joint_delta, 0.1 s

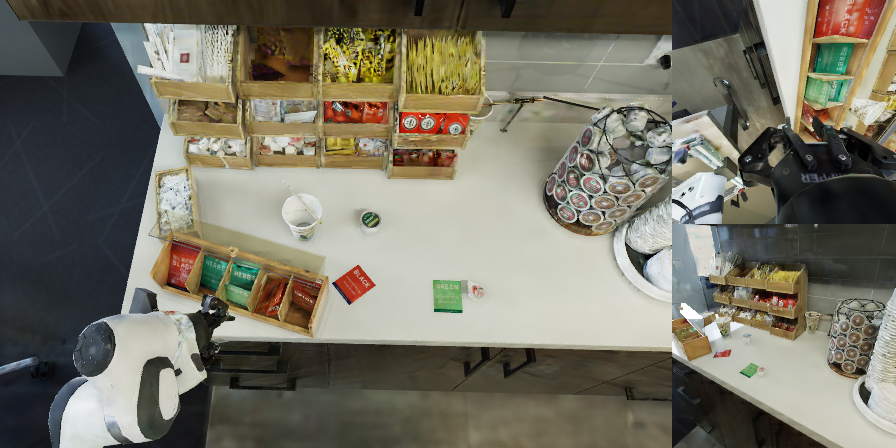R joints 138 79 -100 -128 54 108 114, 371 355 125, 35 -27 -90, 90 -16 39, 45. Camera 126 120 1112, 45 4 -89, 10 -100 1

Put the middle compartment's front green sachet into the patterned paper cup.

R435501516552517521504501
